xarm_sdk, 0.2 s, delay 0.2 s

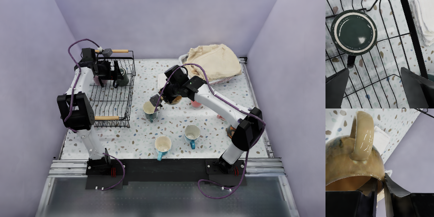R 347 -20 221, 45 43 -78, 55 55 63, 11. L 474 279 154, 57 -43 -70, -29 -90 32, 85. Camera -183 2 957, 49 1 -87, -1 -100 -1
right.set_servo_cartesian([346.8, -20.0, 221.1, 141.2, 0.6, 134.6])
right.set_gripper_position(107)
left.set_servo_cartesian([474.2, 278.8, 154.2, 155.6, -39.8, -1.9])
left.set_gripper_position(840)

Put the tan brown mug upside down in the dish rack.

right.set_servo_cartesian([379.7, 4.5, 278.7, 123.3, 2.0, 139.9])
right.set_gripper_position(0)
left.set_servo_cartesian([444.2, 247.0, 199.9, 138.9, -31.8, 12.9])
left.set_gripper_position(846)
